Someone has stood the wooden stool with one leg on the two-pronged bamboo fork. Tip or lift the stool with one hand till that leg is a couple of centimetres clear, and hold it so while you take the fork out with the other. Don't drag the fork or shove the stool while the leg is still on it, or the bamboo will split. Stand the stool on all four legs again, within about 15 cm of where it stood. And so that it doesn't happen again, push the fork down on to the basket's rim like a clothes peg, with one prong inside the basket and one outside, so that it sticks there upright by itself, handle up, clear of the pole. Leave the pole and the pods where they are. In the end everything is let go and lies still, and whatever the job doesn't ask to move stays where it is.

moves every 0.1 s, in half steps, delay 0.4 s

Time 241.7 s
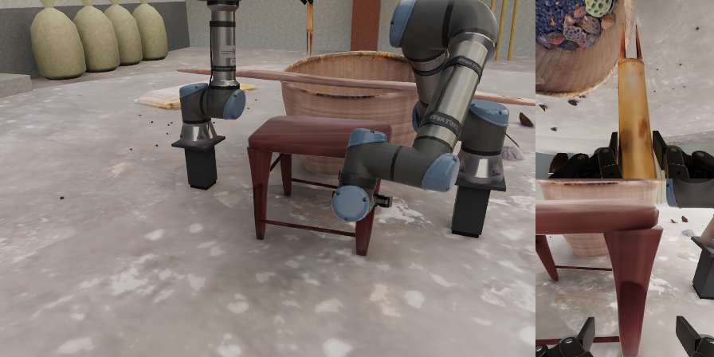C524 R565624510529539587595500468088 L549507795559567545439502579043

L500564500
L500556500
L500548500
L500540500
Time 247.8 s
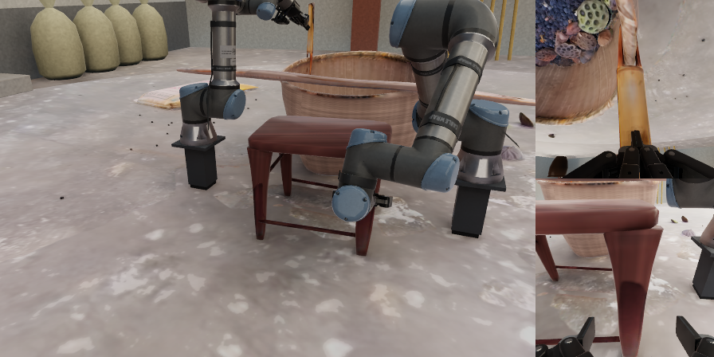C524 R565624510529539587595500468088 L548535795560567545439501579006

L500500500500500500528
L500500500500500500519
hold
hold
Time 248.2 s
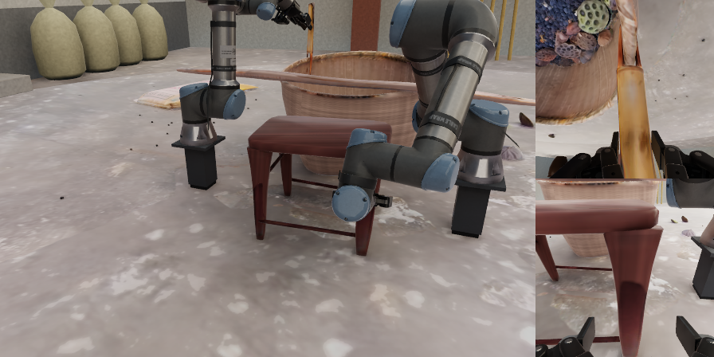C524 R565624510529539587595500468088 L548535795560567545439501579040

hold
hold
hold
hold
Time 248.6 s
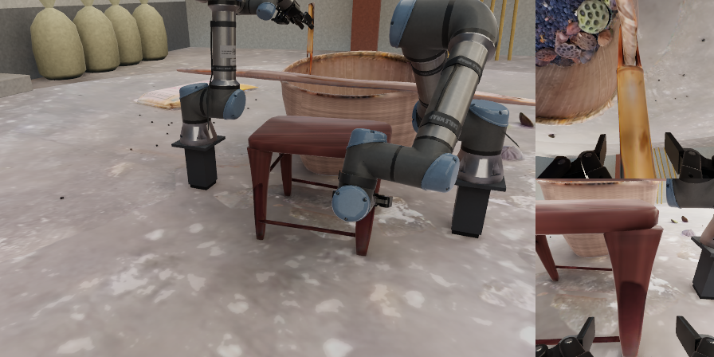C524 R565624510529539587595500468088 L548535795560567545439501579068

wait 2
L504504505
L510510507496502502500
L516518512495502504500
L521524517493504505500
L523526518493504505500
L523526518493504505500
L520522515493502505500
L514516511495502504500
L510510507497502503460
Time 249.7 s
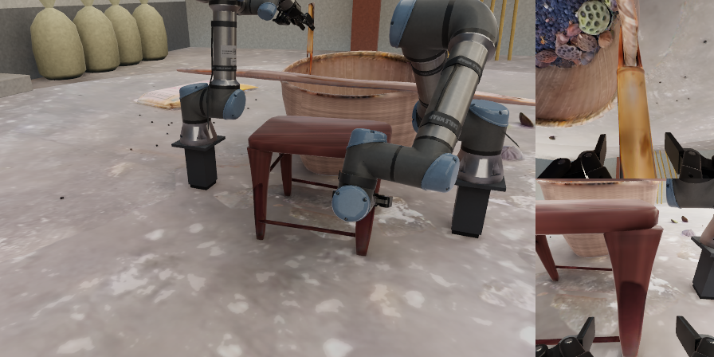C524 R565624510529539587595500468088 L550537796559568543439502580068

L504506505499500503460
L503502503500500500460
hold
L501500502500500500460
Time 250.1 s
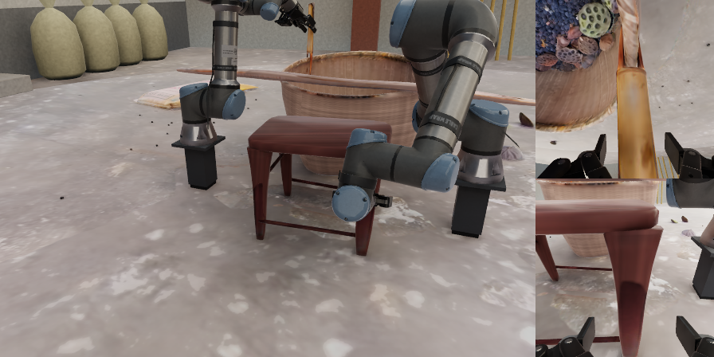C524 R565624510529539587595500468088 L552540798558570541440503580068

L501500502500500500460
L500500500500500500460
L500500500500500500460
hold
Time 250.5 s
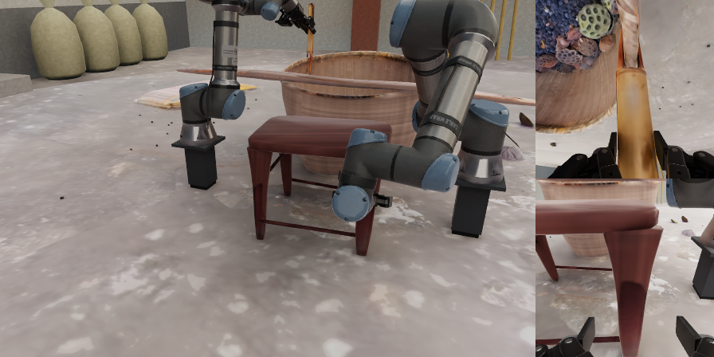C524 R565624510529539587595500468088 L553540799558571540440503580045

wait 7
L497500499
L497502497503500497490
L494506496504500494490
L492508492506500493490
L490510493506500493490
L490514493506500493490
L493516494
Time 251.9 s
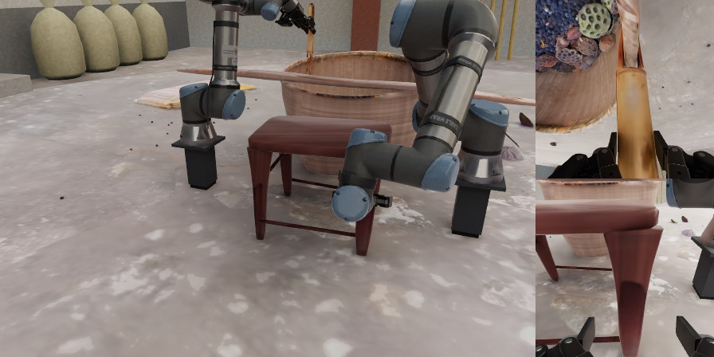C524 R565624510529539587595500468088 L553540799558571541440503580045

L494518496
L497520497
L497520499
L497520499
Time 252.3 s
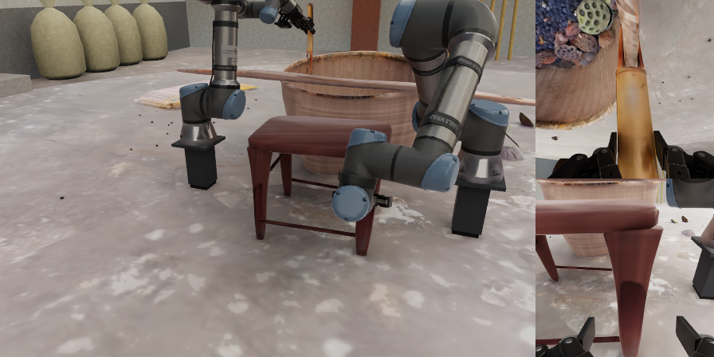C524 R565624510529539587595500468088 L552540798561567543441502580045

L497518499
L498516501
L498516501
L498514501
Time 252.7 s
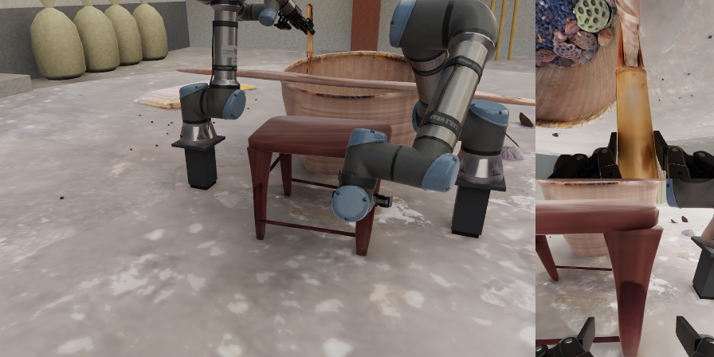C524 R565624510529539587595500468088 L552541798562565544441502581045

L498514501
L498514501
L498514501
L498514501
L498514501
L498514501
L498512501
L498512501
L498512501
L498512501
L498508501496500502540
L498502501496500502540
L498502501496500502540
L498502501498500501540
